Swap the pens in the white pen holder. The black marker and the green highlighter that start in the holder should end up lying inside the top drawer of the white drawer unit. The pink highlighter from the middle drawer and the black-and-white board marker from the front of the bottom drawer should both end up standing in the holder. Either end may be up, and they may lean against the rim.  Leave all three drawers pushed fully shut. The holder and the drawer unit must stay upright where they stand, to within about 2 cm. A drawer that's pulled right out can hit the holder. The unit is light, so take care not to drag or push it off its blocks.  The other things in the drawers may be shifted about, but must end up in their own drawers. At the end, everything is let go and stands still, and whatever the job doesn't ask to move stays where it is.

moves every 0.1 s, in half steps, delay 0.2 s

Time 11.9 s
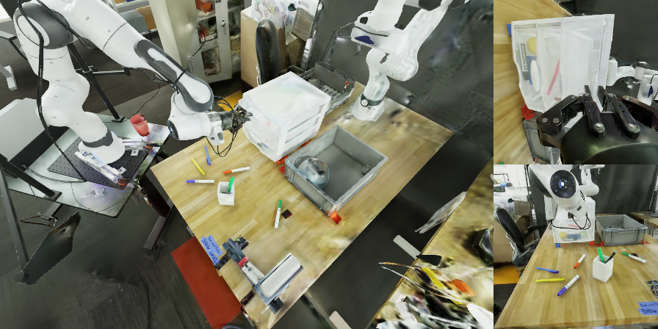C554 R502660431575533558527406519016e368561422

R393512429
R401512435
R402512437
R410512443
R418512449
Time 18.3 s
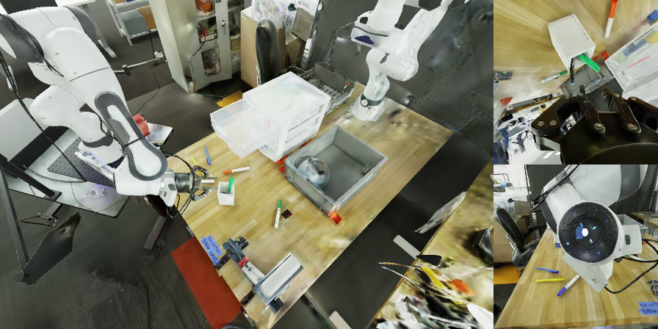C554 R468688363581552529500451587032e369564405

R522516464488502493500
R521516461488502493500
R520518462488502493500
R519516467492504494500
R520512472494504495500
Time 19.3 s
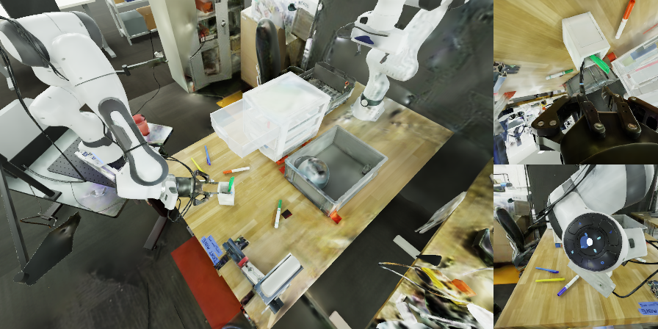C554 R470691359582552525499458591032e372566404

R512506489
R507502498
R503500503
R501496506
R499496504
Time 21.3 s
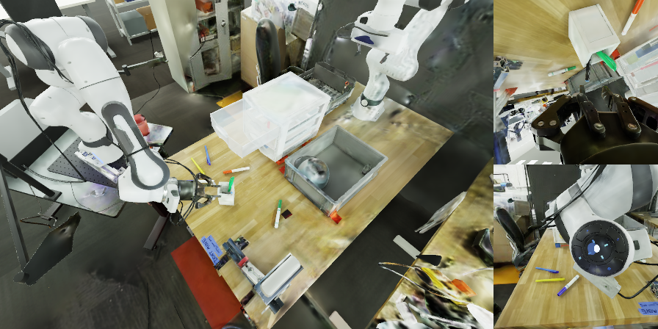C554 R472691356583550524498459591032e374568404

hold
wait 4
R512516504503502503500
R522530508506504502500
R535544510507506503500
R542556511509506505500
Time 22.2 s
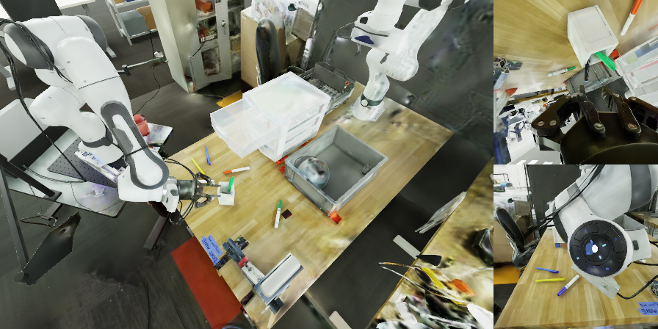C554 R472691357583550524499459591032e374568404

R542554505506506505500
R544552500505504504500
R543546494503504505500
R542540493
R539536493
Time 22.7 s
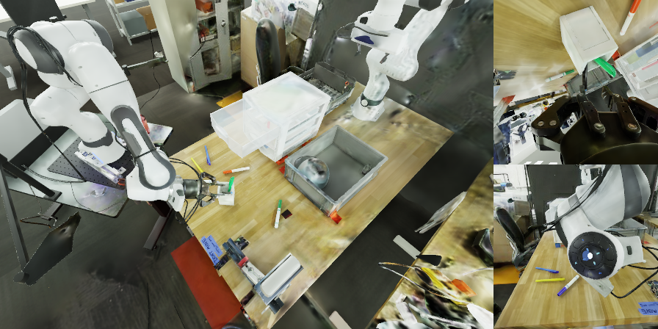C554 R476696361584549524501454589032e377571404

R538534492
R535534492
R535534492
R533534494
R529532493
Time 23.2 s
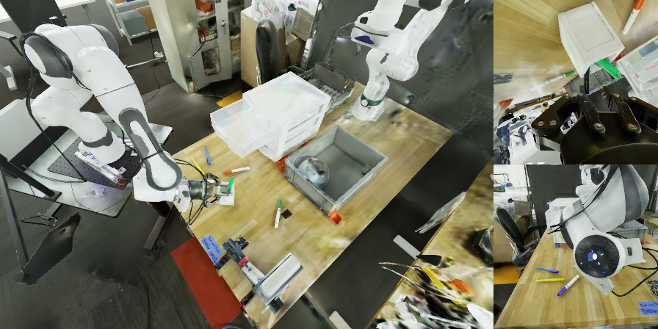C554 R479699361584549525501454589032e380574404

R525530492
R520526491
R519524489
R518522491
R518522491
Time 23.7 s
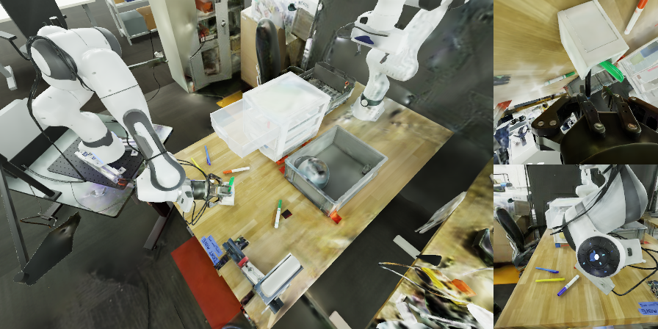C554 R481700362583549525501454589032e382576404

R515520494
R511516496
R505510497
R501504496
hold
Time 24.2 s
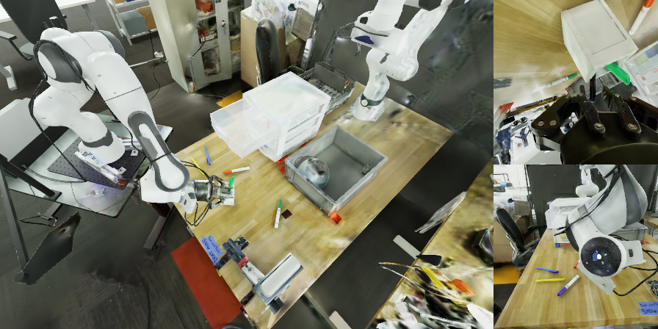C554 R483703361583551524503454589032e384578403

R498494499
R497494500
R497494500
R496494499
R496494499
R496494499
R496494499
R497494500
R497494500
R496496502
R496498502
R496500502
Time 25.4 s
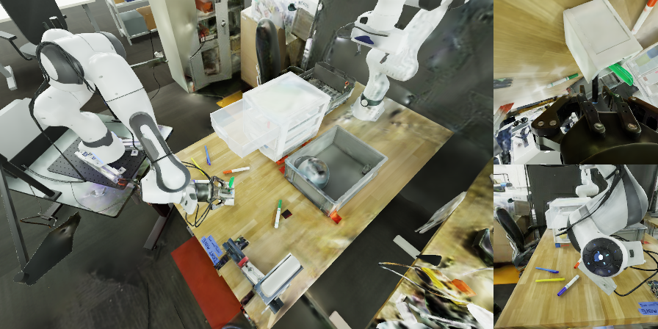C554 R484703360583551524503454589032e384578403

R495500503
R495500503
R496500502
hold
hold
hold
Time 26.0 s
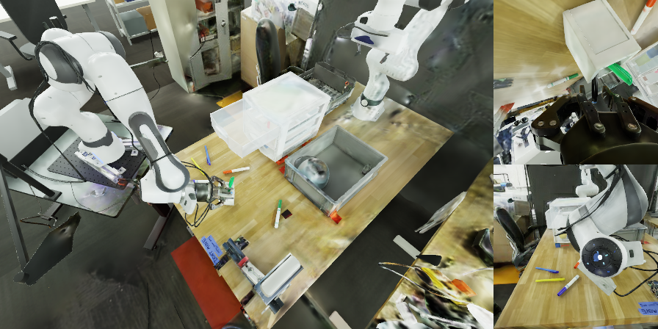C554 R483703360583551523503454589032e384578403

hold
R500500500501500498468
R500500500501500498468
R500500500501500498472
R502500501501500498481
R502500501501500498489
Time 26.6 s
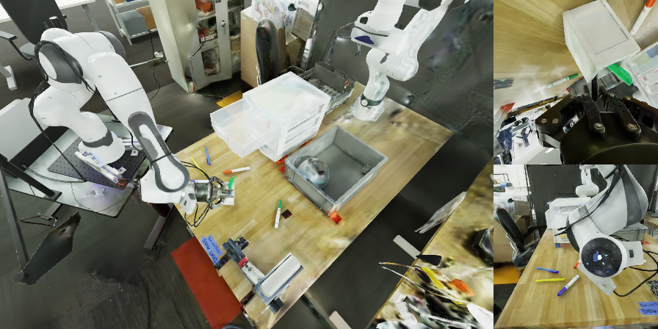C554 R483703360583551523503454589015e384578403

R502500501501500498490
R502500501501500498490
hold
hold
hold
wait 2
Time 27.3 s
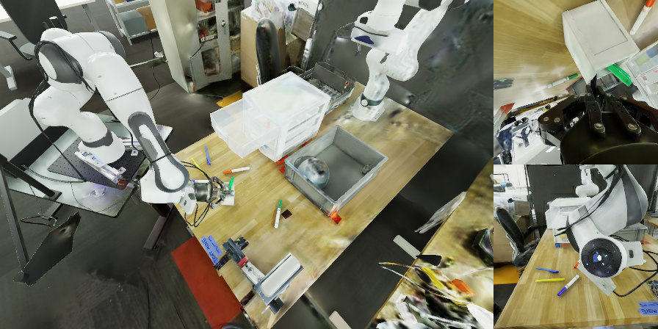C554 R483703360583550524503453588010e384578403

hold
R504480495
R508458491
R514428483
R516404477
R514374476
R510356478498498506490
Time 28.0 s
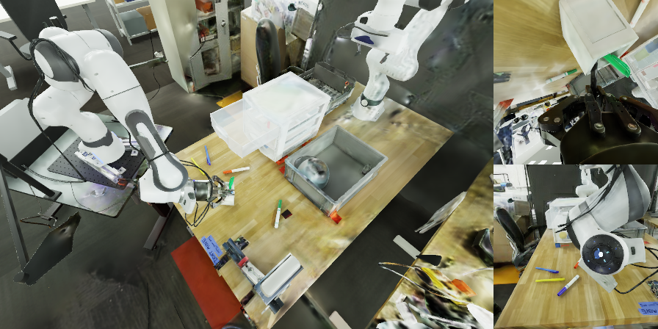C554 R485698359584548523503453588010e382576403

R500348497496500515490
R491346518495502522490
R476374558495506537490
R463400588497508549490
R456428603497510552490
